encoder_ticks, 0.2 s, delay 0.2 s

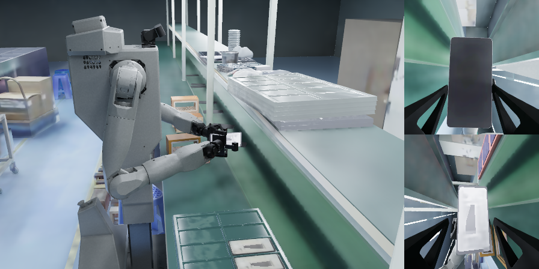R joints 13 -14 16 116 -100 -35 -15, 468 14 212, 58 81 -11, 0 -13 -99, 89. L joints 1 52 -37 -110 125 22 12, 463 73 198, 46 -89 -2, 0 -2 100, 85. Camera 89 -1682 882, 14 93 -34, 99 -15 0
2193,1894,2233,3369,906,1646,1880,89,2064,2638,1625,791,3469,2298,2189,85

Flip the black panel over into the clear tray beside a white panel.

2195,1895,2235,3369,913,1651,1880,89,2068,2637,1625,791,3476,2300,2197,75
